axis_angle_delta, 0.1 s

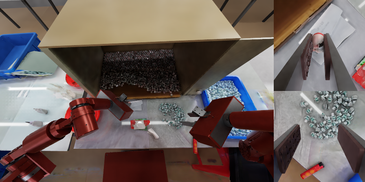R 448 -273 143, 21 18 -96, 67 -74 0, 46. L 564 0 62, 30 -37 -88, -70 -71 7, 12. Base. Camera 374 -52 589, 45 0 -89, -5 -100 -2

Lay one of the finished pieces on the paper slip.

right gripper: 4.6
left position: 0.7 -4.2 -0.7; rotation: -0.05 -0.57 -0.82 7.2; gripper: 0.0
base: 0.0 0.0 0.0
